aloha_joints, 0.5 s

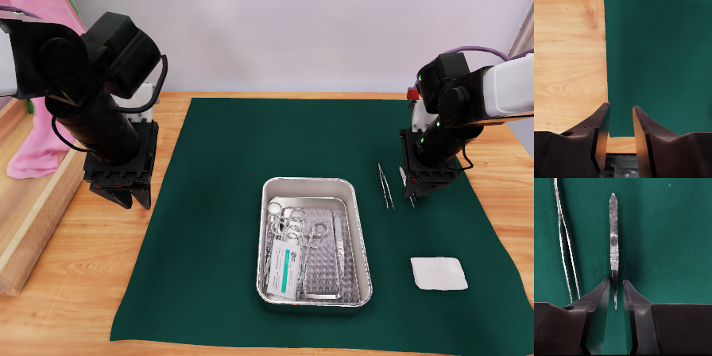R joints 7 105 61 -20 4 7, 377 -263 22, 43 -1 -90, -2 -100 0, 15. L joints -27 83 62 -49 -10 -25, 265 188 119, 36 1 -93, 0 -100 -1, 25. Camera -69 -10 494, 71 2 -70, 2 -100 -1
[-0.468, 1.453, 1.081, -0.861, -0.173, -0.432, 0.29, 0.129, 1.828, 1.063, -0.356, 0.068, 0.126, 0.18]

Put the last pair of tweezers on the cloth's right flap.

[-0.468, 1.453, 1.081, -0.861, -0.173, -0.432, 0.31, 0.128, 1.824, 1.078, -0.383, 0.066, 0.125, 0.16]
